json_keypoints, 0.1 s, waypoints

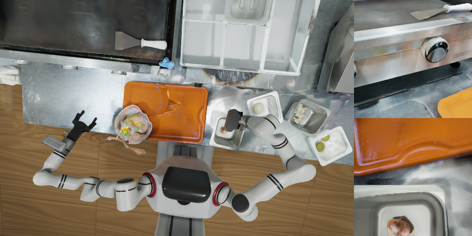R 280 -219 116, -15 15 -98, 98 -11 -17, 47. L 229 507 213, 75 -32 -58, -40 -92 0, 63. Camera 463 32 1169, -19 4 -98, 10 -99 -6
{"right": {"points": [298.3, -237.0, 233.7, 247.8, -215.4, 121.9, 313.2, -222.8, 110.8]}, "left": {"points": [139.7, 545.9, 282.8, 213.0, 469.2, 213.0, 245.7, 545.3, 213.0]}}

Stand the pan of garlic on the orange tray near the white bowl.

{"right": {"points": [287.3, -229.7, 190.9, 238.1, -206.5, 79.0, 302.3, -214.3, 68.3]}, "left": {"points": [139.6, 546.2, 283.2, 212.9, 469.6, 213.4, 245.6, 545.6, 213.4]}}
